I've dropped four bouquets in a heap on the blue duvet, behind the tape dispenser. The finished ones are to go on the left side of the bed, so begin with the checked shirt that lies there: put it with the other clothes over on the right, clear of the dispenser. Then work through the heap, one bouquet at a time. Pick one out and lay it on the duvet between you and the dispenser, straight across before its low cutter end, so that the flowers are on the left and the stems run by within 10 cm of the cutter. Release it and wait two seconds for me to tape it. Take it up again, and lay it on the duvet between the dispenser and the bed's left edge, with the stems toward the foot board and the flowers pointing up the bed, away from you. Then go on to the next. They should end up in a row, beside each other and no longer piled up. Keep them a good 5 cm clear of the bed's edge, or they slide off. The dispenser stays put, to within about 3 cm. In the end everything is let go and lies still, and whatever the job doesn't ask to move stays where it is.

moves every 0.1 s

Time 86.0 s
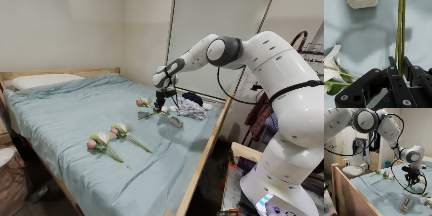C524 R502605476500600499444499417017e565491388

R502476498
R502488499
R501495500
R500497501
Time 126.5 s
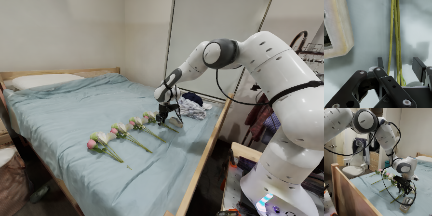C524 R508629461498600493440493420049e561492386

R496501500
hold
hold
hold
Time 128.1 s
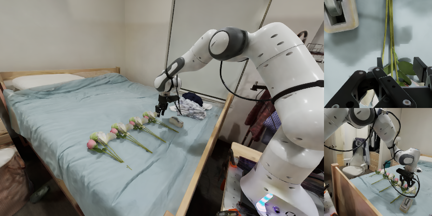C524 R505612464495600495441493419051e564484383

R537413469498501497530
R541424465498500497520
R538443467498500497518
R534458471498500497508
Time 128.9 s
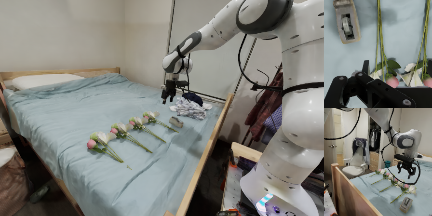C524 R515581457494600494440492420088e575464369

R512499491499499497500
R511497492500499497500
R510496493
R508495495
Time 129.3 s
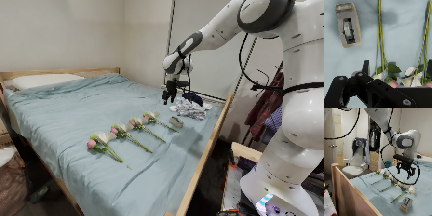C524 R517582455496600493441493419088e576463368

R505496496
R502498498
hold
R498502500
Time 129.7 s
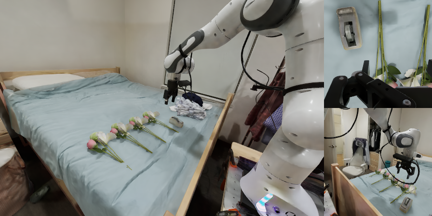C524 R518581454497600493441493419088e576462367

R498502501
R498502502
R498502502
R499502502
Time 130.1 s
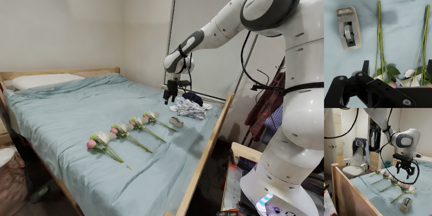C524 R518581454497600493441493419088e576462367

R499502502
R499502502
R499502502
R498502502
R498501502
R498501502
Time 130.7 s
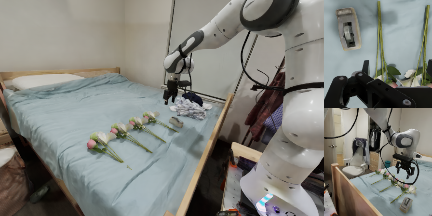C524 R518581454497600493441493420088e576462367

R498500503
R498500503
R499500503
R499500502
hold
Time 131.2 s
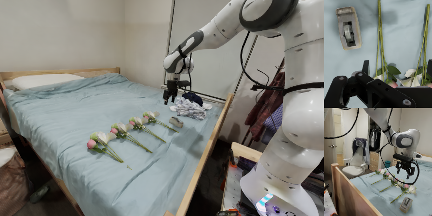C524 R518581454497600493441493420088e576462367

hold
hold
hold
hold
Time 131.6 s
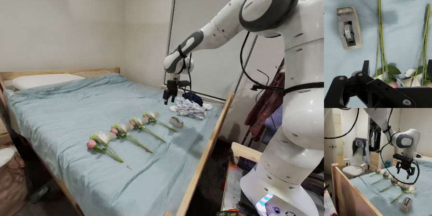C524 R518581454497600493441493420088e576462367

hold
hold
hold
hold
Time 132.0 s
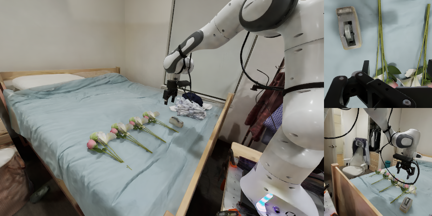C524 R518581454497600493441493420088e576462367

hold
hold
hold
hold
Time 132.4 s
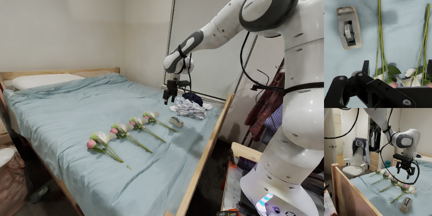C524 R518581454497600493441493420088e576462367

done
